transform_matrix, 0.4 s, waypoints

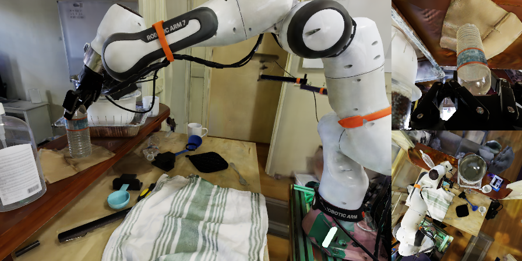R 787 208 304, 54 14 -83, -25 97 0, 62. Camera 226 639 507, 33 -87 -37, -93 -37 5
matrix: -0.803 -0.251 0.541 0.787 -0.208 0.968 0.141 0.208 -0.559 0.001 -0.829 0.304; gripper: 0.062

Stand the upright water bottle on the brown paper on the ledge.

matrix: -0.804 -0.251 0.539 0.786 -0.208 0.968 0.140 0.207 -0.557 0.000 -0.831 0.303; gripper: 0.088
